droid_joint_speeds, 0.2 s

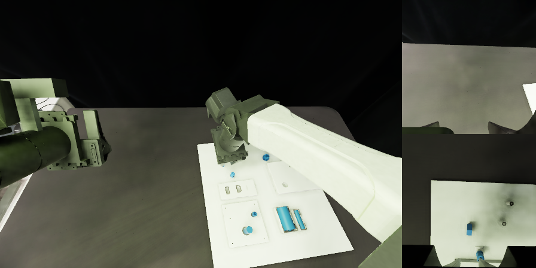R joints 26 114 92 -54 6 19, 355 -79 80, 26 2 -97, 11 -99 1, 26. L joints -1 72 71 -42 0 0, 333 245 234, 74 -1 -67, -1 -100 0, 72. Camera 142 13 564, 56 -3 -83, -5 -100 0

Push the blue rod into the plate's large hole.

[0.00, 0.00, -0.01, -0.01, 0.00, -0.03, 0.64, 0.00, 0.00, 0.00, 0.00, 0.00, 0.00, 0.02]
